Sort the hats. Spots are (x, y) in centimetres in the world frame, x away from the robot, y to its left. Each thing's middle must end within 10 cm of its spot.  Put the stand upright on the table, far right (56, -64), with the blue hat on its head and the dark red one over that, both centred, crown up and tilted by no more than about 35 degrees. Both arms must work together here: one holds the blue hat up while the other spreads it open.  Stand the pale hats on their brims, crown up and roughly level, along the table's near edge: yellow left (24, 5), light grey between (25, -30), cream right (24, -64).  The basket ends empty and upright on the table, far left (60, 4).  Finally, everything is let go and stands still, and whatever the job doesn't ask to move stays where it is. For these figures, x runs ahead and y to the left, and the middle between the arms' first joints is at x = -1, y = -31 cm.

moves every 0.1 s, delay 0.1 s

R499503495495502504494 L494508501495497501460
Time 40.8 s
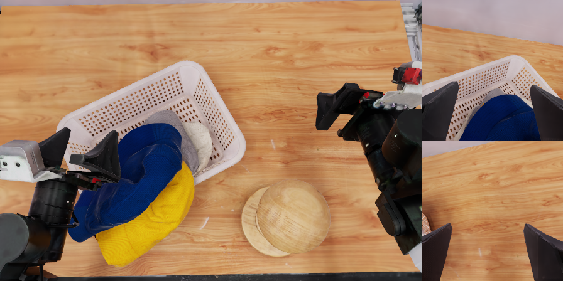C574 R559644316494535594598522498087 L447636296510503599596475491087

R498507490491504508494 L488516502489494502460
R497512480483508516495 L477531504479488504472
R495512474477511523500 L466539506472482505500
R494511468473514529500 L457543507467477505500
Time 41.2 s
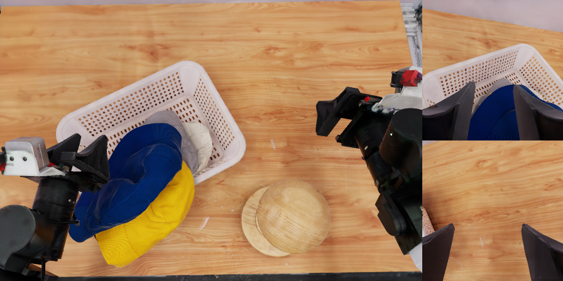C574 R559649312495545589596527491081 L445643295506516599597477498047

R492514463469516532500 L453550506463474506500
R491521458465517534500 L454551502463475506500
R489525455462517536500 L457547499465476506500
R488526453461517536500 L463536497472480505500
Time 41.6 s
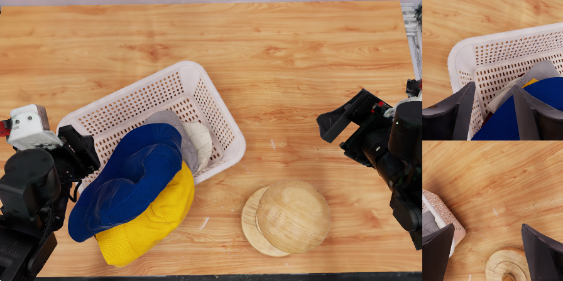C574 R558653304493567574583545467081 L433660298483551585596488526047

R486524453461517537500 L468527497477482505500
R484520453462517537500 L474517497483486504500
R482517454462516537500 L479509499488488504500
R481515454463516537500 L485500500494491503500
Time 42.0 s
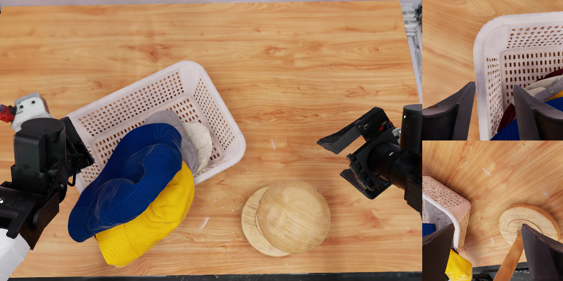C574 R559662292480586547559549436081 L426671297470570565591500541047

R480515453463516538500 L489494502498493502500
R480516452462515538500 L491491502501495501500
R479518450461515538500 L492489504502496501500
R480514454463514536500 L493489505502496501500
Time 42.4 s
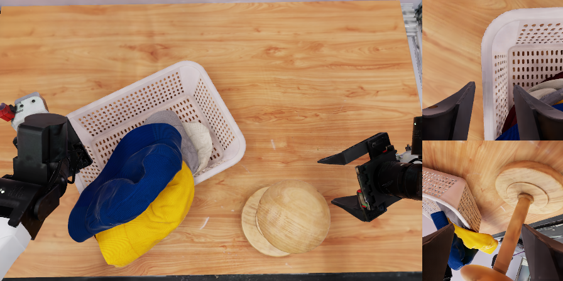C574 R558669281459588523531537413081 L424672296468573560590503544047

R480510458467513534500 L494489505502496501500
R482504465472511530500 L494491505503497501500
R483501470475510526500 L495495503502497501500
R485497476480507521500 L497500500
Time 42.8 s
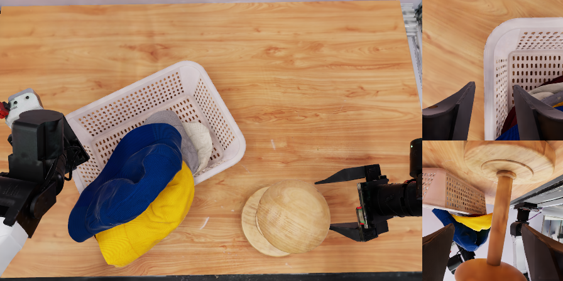C574 R556676271439579504512515402081 L423670297466572561589503546047

R487494480484506518500
R489492486489504514500
R491491489491503511500
R492491491493501508500
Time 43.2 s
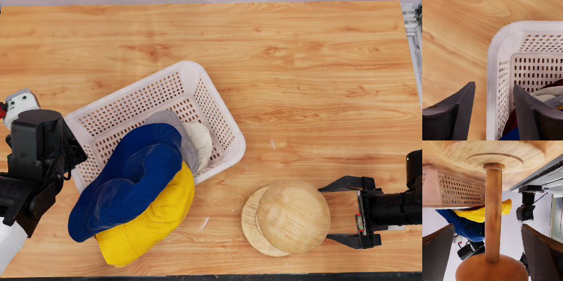C574 R554677267431572500506505400081 L422670297464571560588503548047

R493491491493501507500
R493492491494501507500
R493492492494501507500
R494493493494501506500
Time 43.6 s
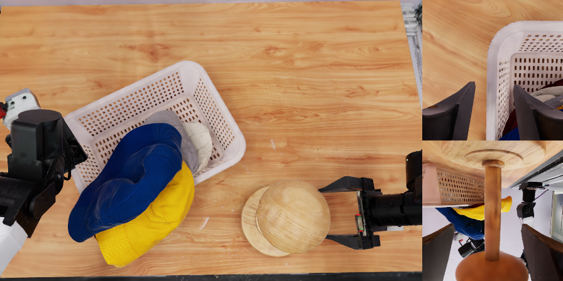C574 R553677266429570499505504400081 L422670297464571560588503548047

R496495494495501504500
R497497495497500502500
R499498497
hold
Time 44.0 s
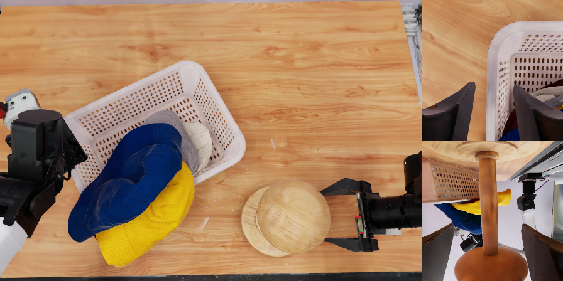C574 R552675265426567496504499400081 L422670297464571560588503548047

hold
hold
hold
R490504501 L498511502
R480506502 L495522503
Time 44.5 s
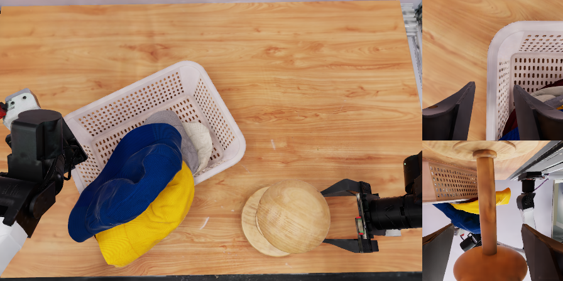C574 R552675264426567496504498400081 L422670297464571561588503548047

R471509503 L494531505
R466508508503502499500 L493536505
R468507512504504499500 L495530508
R471507515504505500500 L497524509
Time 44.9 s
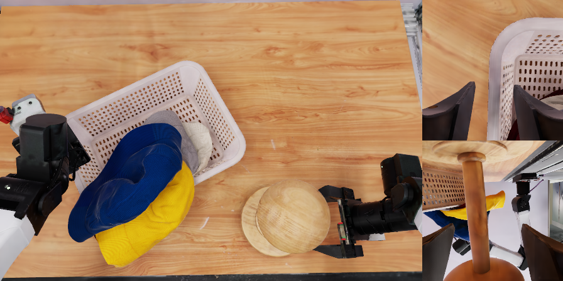C574 R543678261426567491508495400081 L421678298463572559587504550047

R476505517504505500500 L498514507501503500500
R480504517504505500500 L499508505501503500500
R487500516505504501500 L499504502
R492498514505504501500 L499504500
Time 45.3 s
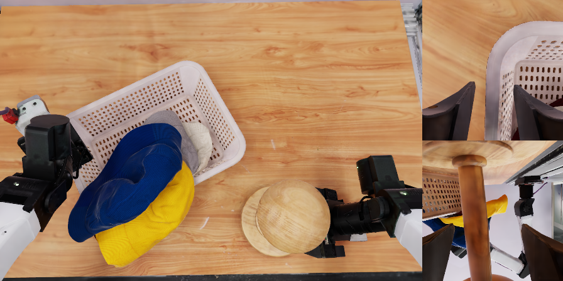C574 R536681261427568492507495400081 L420682300463571560587503550047

R496497512505503501500 L499505498498503500500
R497497510504502501500 L499506497498503500500
R497496508504501501500 L499505497498502500500
R497496507504501501500 L499504498
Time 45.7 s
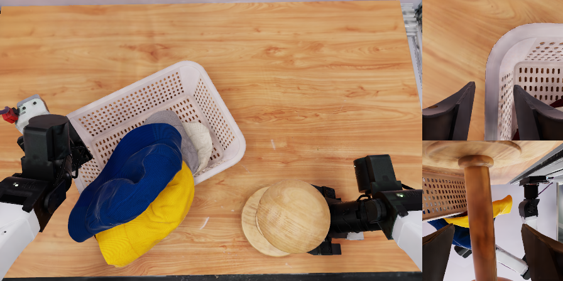C574 R536681263427568494504495400081 L420682300464571561588503548047

R497497506504500500500
R498497504503500500500
R499499503
hold
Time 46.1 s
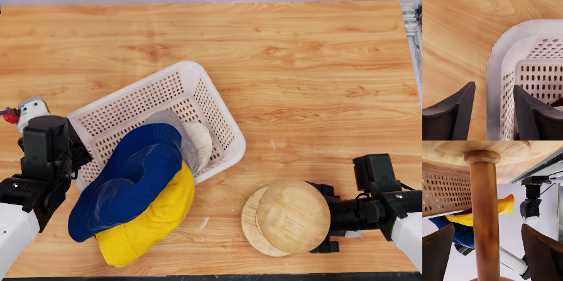C574 R535681264426568496504498400081 L420683299465571561588503547047

hold
hold
R500500500500500500460 L500500500500500500460
R500500500500500500460 L500500500500500500460
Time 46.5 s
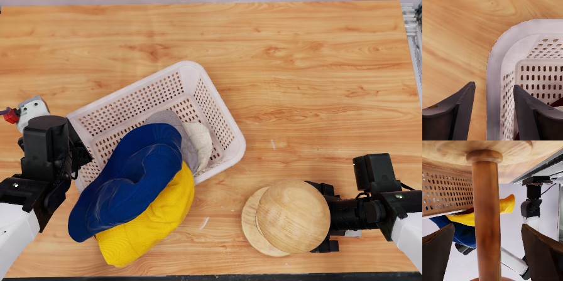C574 R535681264426568497503499400075 L420683299465571561588503547040

R500500500500500500460 L500499500500500500466
R500500500500500500460 L498500498499500502479
R500500500500500500463 L498500498499500502479
R500500500500500500476 L498500498499500502479
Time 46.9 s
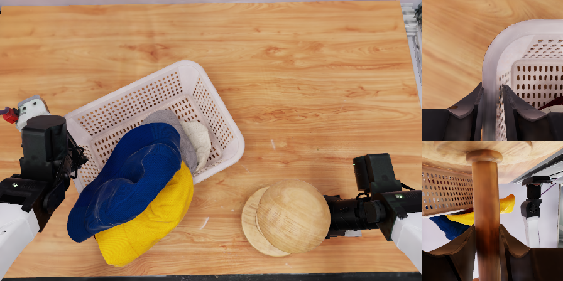C574 R535681264426568497503499400025 L420683300466571561588501547021

R500500500500500500476 L498500498
R500500500500500500475 L498500498
L498500498
L498500498
L498500498
L498500498
L498500498
L498500498
R501490501 L498500498
R501480501 L497500498
R508478510500502500490 L497500498
R515476519501504501490 L497500498
R527478537502507502490 L498500498
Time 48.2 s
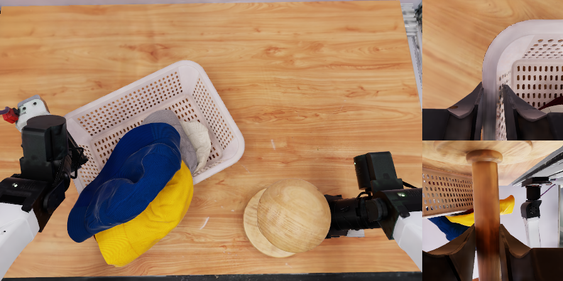C574 R536679265428569496503497400026 L420683300466571561588501547021

R537483550502510503490 L498500498
R545487560502511503490 L490500507499501502490
R548488562503511503490 L483499516499503502490
R547487565503511504490 L473499530499507502490
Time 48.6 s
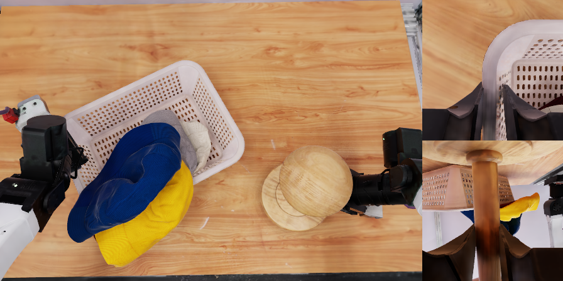C574 R548678281429570505489497401026 L420683300466571561588501547021

R545486568503511504490 L464498542500510502490
R539486571503511504490 L461498549501512501490
R535487574502511504490 L462498552502513501490
R530487577502512504490 L464498553502514500490
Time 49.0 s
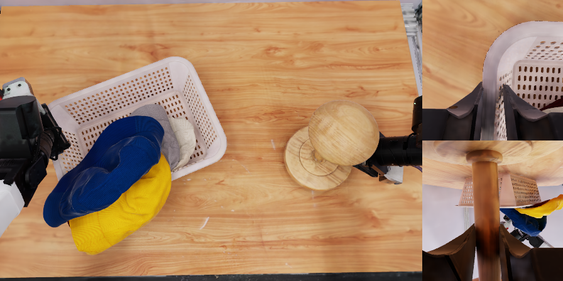C574 R562678304431571515477499403026 L409683310469573561591503542022

R528487580501513505490 L465498553502514500490
R526487580501513505490 L465498553502513499490
R526487580501513505490 L465499552503513499490
R524485572501512504490 L465499551503513498490
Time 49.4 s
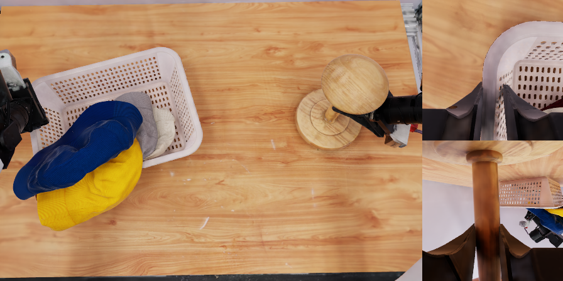C574 R571680329433571523466499406026 L398683325476573564595504531022

R521484565501511504490 L465499551503513498490
R517485551501509504490 L464499552503513498490
R514486543501508504490 L464499552503513498490
R508492527501506504490 L465500549503513498490
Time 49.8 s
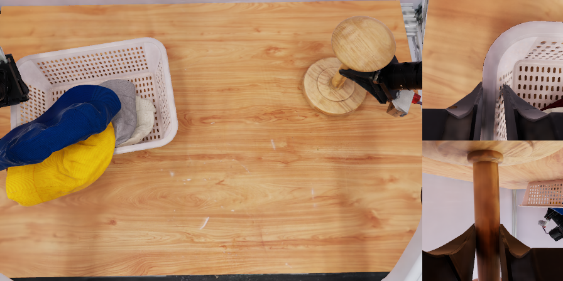C574 R577680349435570531457500410025 L387683339483573566598504520022

R505497517501504503490 L466500548503512498490
R502501508501502503490 L470501543503511498490
R502505506 L472501539503510497490
R501505506 L477502531503509498490
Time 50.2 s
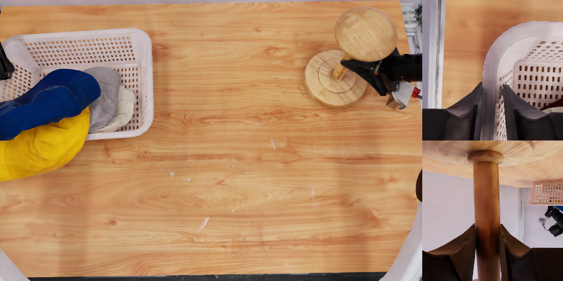C574 R578681353436569532454499411025 L377683353491574567599504510022

R501505505 L481502524503507497490
R501504504 L487502515504505498490
R501504503 L491502510504503498490
R501504502 L492502507504502498490
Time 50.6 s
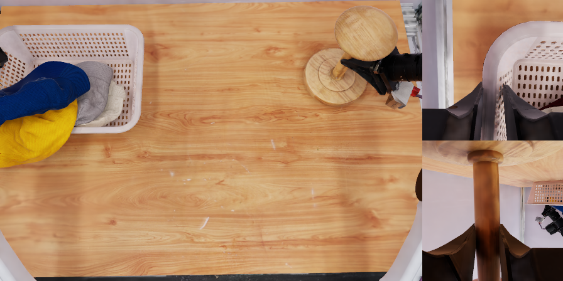C574 R578681354436569533454500411025 L373683359495574567600503505022

R501504502 L492502507504502498490
R501504502 L492502507504502498490
R501504502 L492502507504502498490
R501504501 L493502506504502498490
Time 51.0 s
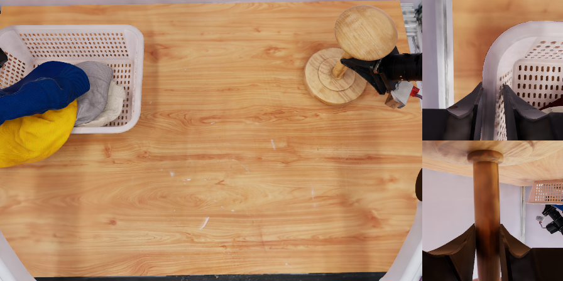C574 R578681355435568534454500411025 L373683359495574567600503504022

R501504500 L494502506504501498490
R501504499 L495502505503500499490
R501504499 L496502505
R501504499 L497502505
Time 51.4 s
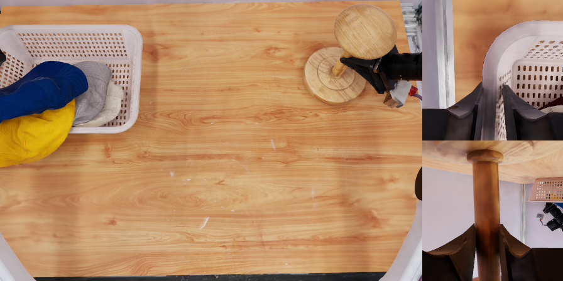C574 R578681355434567534454500411025 L372683359497573568600501502021

R501504499 L497502505
R501504499 L497502505
R502503499 L497502505
R502503499 L497502505
R501503499 L497502505
R501503499 L497502505
R501503499 L497502505
R501503499 L497502505
R501503499 L497502505
R501503499 L497502505
R501503499 L497502505
R501503499 L497502505
R501503499 L497502505
R501503499 L497502505
R501503499499501499540 L497502505502500500523
R500503499499501499540 L497502505502500500523
R500502499499500499540 L497502505502499500521
R499494500502499500518 L503495505503499497500
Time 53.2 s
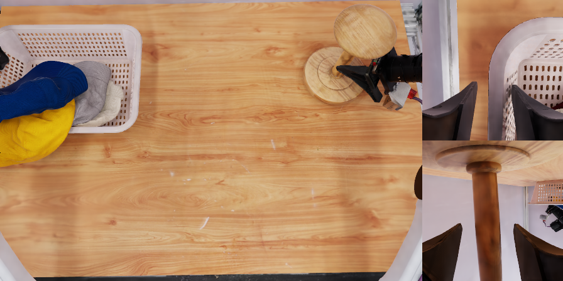C574 R579684355435569533452496412064 L370686359496574567600504502043

R499487501504498500515 L506488505504499497500
R499486502505498500509 L506487505504499497500
R498486502505498500500 L506487505504499498500
R498486502505498500500 L505488504503499498500
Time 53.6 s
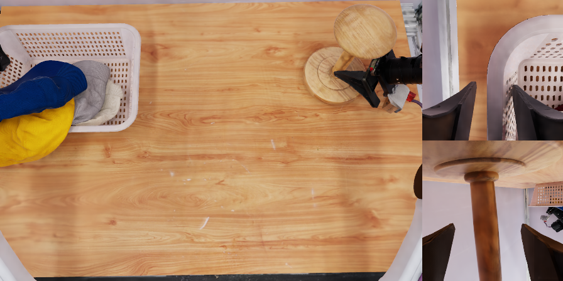C574 R579685354435569532452495413080 L369687359496574568600504502044

R499487502505498500500 L505489503503500498500
R499487502505499500500 L505479498
R499487503504499500500 L505469493
R508483497503499500500 L506453480502496495500
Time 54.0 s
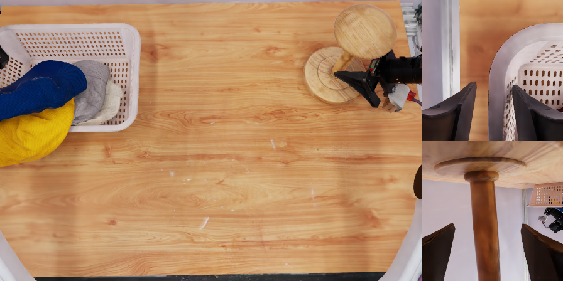C574 R579685354435569532453496412080 L369686360495572569600503504044

R518478492503500500500 L507436468503492491500
R529476483 L508425450506481483500
R539477475 L508425437509473476500
R534477471504499499500 L510433430510468470500
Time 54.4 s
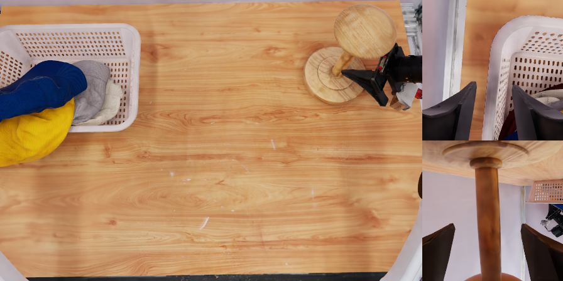C574 R583681353435568534453499412080 L370671350493570571599495515044

R523477469507497497500 L509438433512465467500
R503477465516493494500 L513445440513464466500
R490477462523490491500 L518453441512464465500
R484475459533488487500 L528464445511464464500
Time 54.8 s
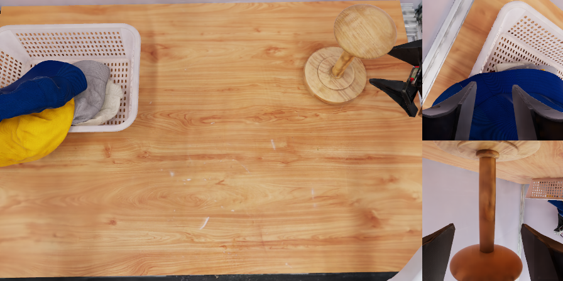C574 R593674343436567538454506412080 L372652327484564575582466546044

R488472461542487483500 L534471449511464464500
R490471463547485480500 L542482453510462464500
R493472467549484478500 L547490456509461464500
R492476472548482477500 L548496462508463466500
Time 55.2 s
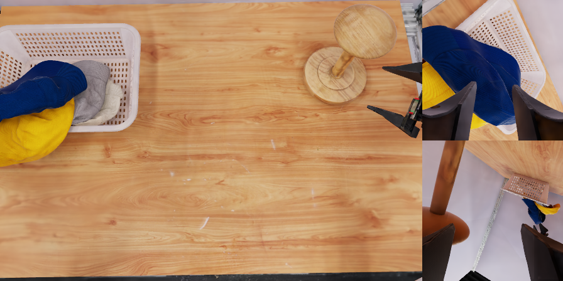C574 R587664327438559552467540415080 L384641310477559577546437562044

R489480475546480476500 L547499465508465467500
R487484478544478474500 L536503469505468471500
R487486480542477473500 L529509470502470474500
R486487480541476472500 L519516480499475479500
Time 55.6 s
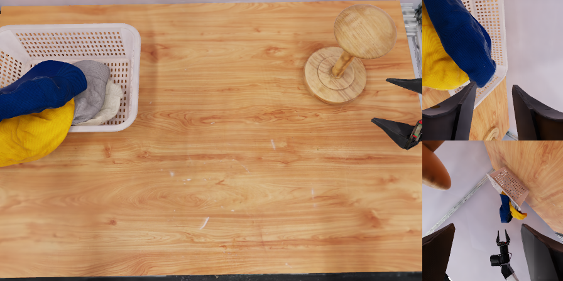C574 R583655318438546563493577437080 L400636300470555578507420560044

R486489479541476472500 L512524487497479482500
R484490478540476472500 L500534501494484488500
R484491477539476472500 L493539511493489492500
R484491477539476471500 L491537516493494496500
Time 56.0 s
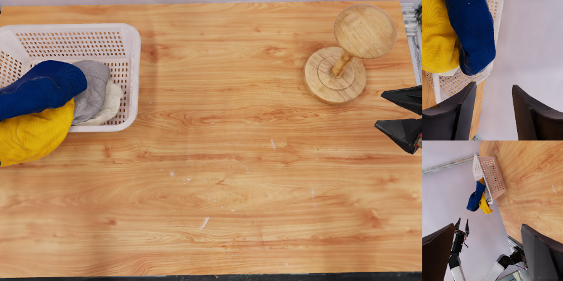C574 R579648312434537565525593473080 L405637298466557574484418555044

R484493476538477472500 L492533517494497498500
R482495474536477473500 L495523511496499500500
R481496474535476474500 L497515506497499501500
R481498476531477476500 L497513502497499501500
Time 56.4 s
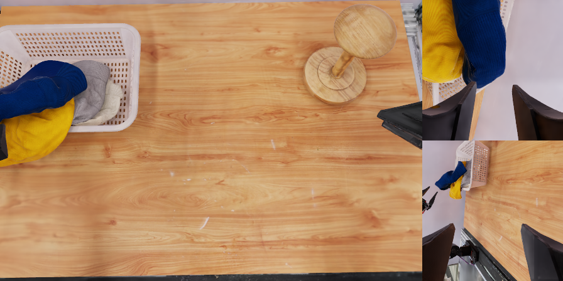C574 R575641304430530564552584517080 L403643302465560572479420557044

R482499478528479478500 L498514500496499501500
R485498483525482482500 L498516499495499500500
R487496486523484484500 L498517498494499500500
R489496490518487488500 L499516498494500500500
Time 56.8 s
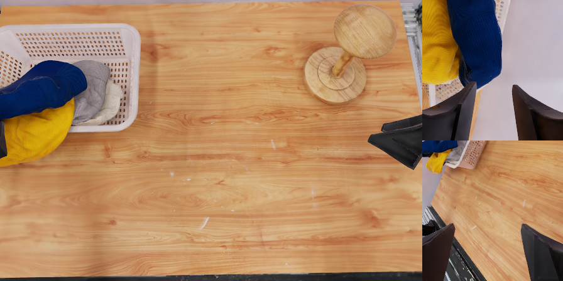C574 R570639297424528559561563548080 L403643303465559573479419555044

R491497493513489491500 L499512498495500500500
R493500496508493495500 L500508497497500500500
R495502498504495498500 L500504497
R495503499502497500500 L500503497
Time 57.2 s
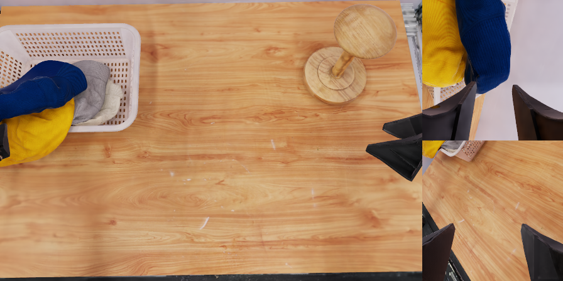C574 R569637295422528556562549561080 L403646303465561571479421558044

R496503500
R496503500
R496504500
R496504500
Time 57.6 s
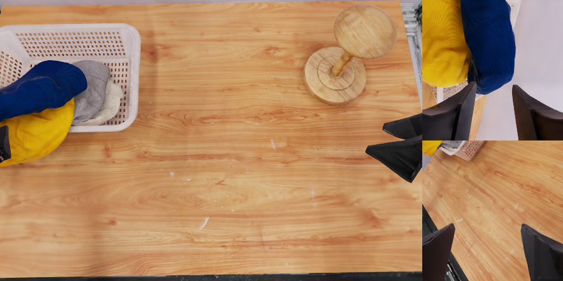C574 R568637294422528556561548563080 L403647303465562570479422559044

R498504500
R499505501
R500505501
R500505501
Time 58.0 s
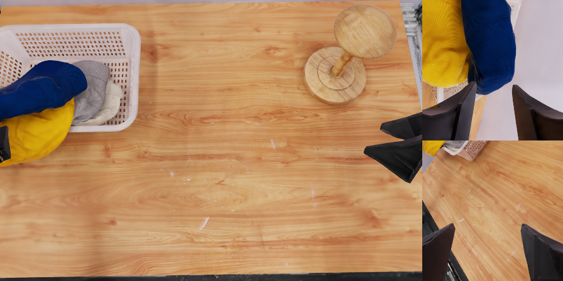C574 R567637294421527555560548564080 L403647303465563570478422559044

R501504501
R501502502
R501502502
R501502501
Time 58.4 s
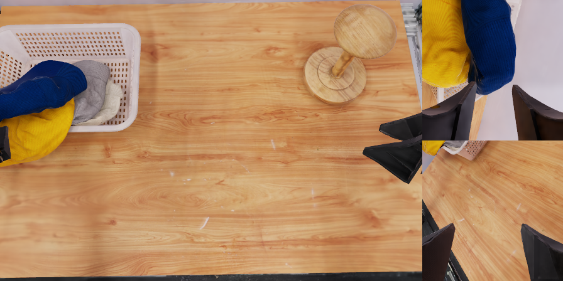C574 R567638294421527554560548564080 L403647303465562570479422559044

hold
hold
hold
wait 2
L500500501500500500540
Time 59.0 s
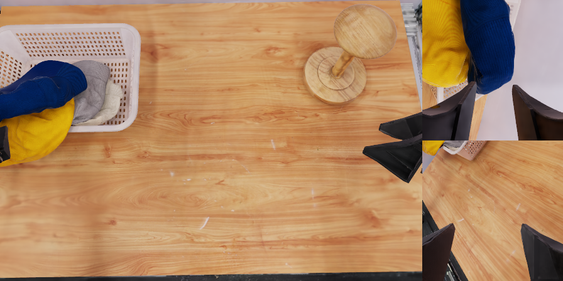C574 R568638294420527554560548564080 L403646302465562570479422559044

L500500501500500500540
L500500501500500500530
hold
hold
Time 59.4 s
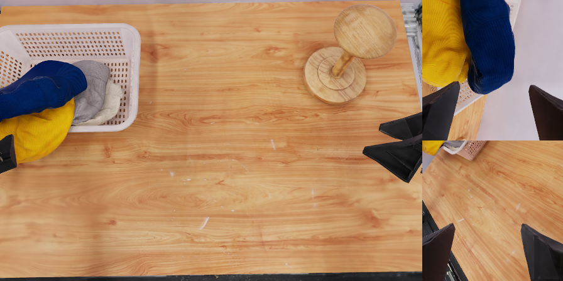C574 R568638294420527554560548564080 L403646302465562570479422559084

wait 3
L497506508
L494512516
L491518523
L489522528
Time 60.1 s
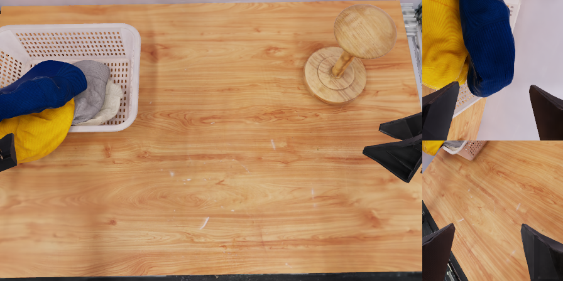C574 R568638294420527554560548564080 L402648304464563569479422559085

L491518526
L493512523
L497505516503501501500
L499500510503501500500
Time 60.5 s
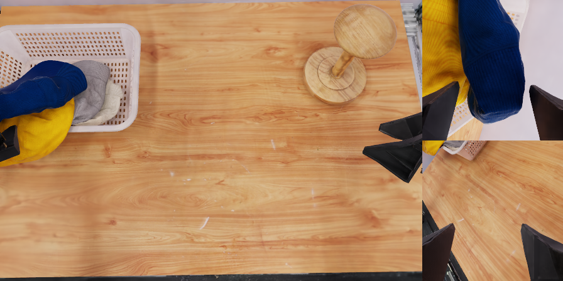C574 R568638294420527554560548564080 L398655311464564568478423561085

L500498506
L500500504
L500500503
L501501503
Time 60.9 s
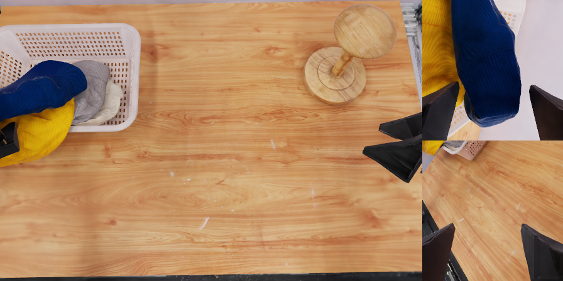C574 R568638294420527554560548564080 L398654312464563569479422559085

L501501503
L501502502
L501502501
hold
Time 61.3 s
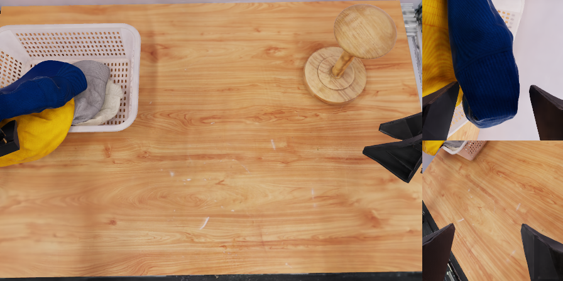C574 R568638294420527554560548564080 L398654313464562570479422559085

hold
hold
R500500500499500500492 L500501500500500500460
R500500500499500500492 L500500500500500500460
R500500501500500500494 L500500500500500500460
